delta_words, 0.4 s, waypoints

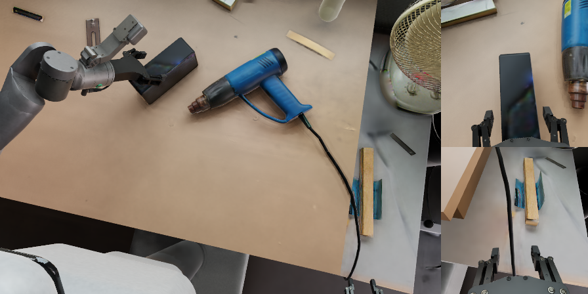R 314 922 -166, 6 55 83, 100 -7 -3, 46. L -205 752 362, 50 75 43, 65 0 -76, 72. Camera 857, -5 98 21, 100 5 0

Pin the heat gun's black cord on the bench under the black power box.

R left 2 down 65 near 4 tipaway 3 cw 2 tipright 1 close 4 L right 9 down 21 away 8 tipaway 0
